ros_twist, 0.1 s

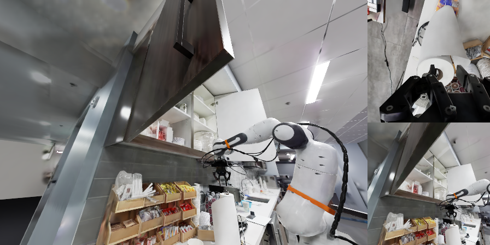R 404 -196 394, 1 -20 -98, 96 28 -4, 42. Camera 50 755 483, 58 -71 40, -79 -62 4

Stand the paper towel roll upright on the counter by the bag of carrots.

twist: {linear: {x: 0.035, y: -0.064, z: -0.018}, angular: {x: 0.04, y: -0.04, z: -0.32}}
gripper: {position: 0.043}
